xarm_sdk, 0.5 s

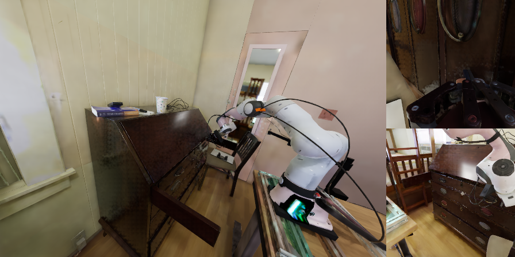R 556 -573 -57, 66 -3 -75, 75 -4 67, 0. Camera 348 584 438, 32 -89 -32, -91 -39 16
arm.set_servo_cartesian([556.2, -572.6, -56.5, 138.3, -0.3, 86.8])
arm.set_gripper_position(0)

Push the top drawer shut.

arm.set_servo_cartesian([530.8, -570.5, -52.2, 140.8, -0.1, 87.3])
arm.set_gripper_position(3)
